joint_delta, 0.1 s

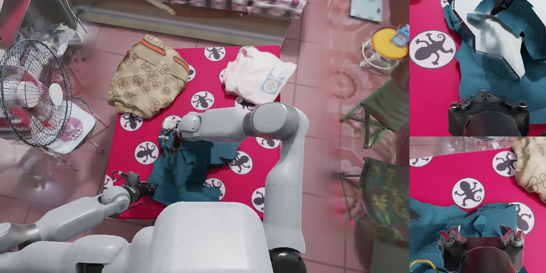R joints -142 -84 76 86 97 -26 -7, 447 128 107, 6 37 -93, 98 -19 -1, 86. L joints 49 -15 35 -123 -79 22 -22, 279 193 31, 33 -33 -88, -40 -90 19, 0. Camera 79 -30 1277, 33 1 -94, 1 -100 0

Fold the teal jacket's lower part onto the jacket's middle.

R502518515505489484503501 L501498502503499505498500
